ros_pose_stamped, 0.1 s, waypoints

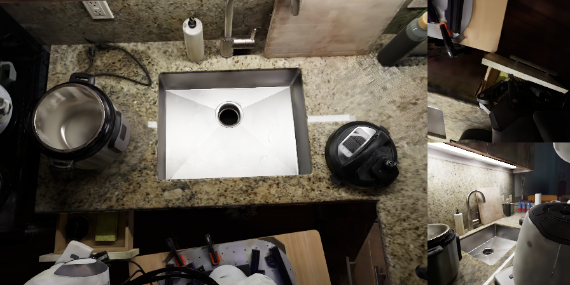R 164 386 -13, 13 -5 -99, -25 96 -8, 0. Camera 242 4 989, 23 -4 -97, -15 -99 0
pose: {position: {x: 0.1642, y: 0.3860, z: -0.0126}, orientation: {x: -0.130, y: 0.989, z: -0.034, w: 0.061}}
gripper: {position: 0.0000}

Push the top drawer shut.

pose: {position: {x: 0.1198, y: 0.3719, z: -0.0245}, orientation: {x: -0.229, y: 0.967, z: -0.038, w: 0.106}}
